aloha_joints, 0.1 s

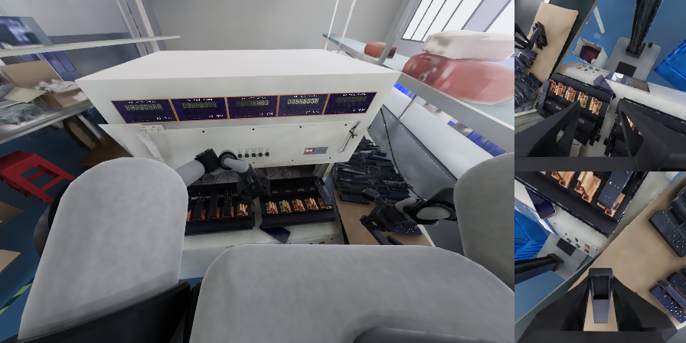R joints -32 96 -65 -112 49 20 -22, 326 -376 167, 20 25 -95, 60 -79 -8, 34. L joints -18 52 -31 -122 -9 -31 -89, 361 46 269, -33 -45 -83, -39 86 -32, 61. Torso joints 680. Base. Camera 65 60 715, 70 0 -72, 1 -100 0
[-0.322, 0.907, -0.538, -2.133, -0.155, -0.545, -1.550, 0.68, -0.558, 1.673, -1.135, -1.962, 0.847, 0.348, -0.383, 0.38, 0.680, 0.000, 0.000, 0.000]

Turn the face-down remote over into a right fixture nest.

[-0.322, 0.773, -0.566, -2.053, -0.094, -0.429, -1.498, 0.69, -0.555, 1.771, -1.198, -2.006, 0.806, 0.033, -0.399, 0.26, 0.680, 0.000, 0.000, 0.000]
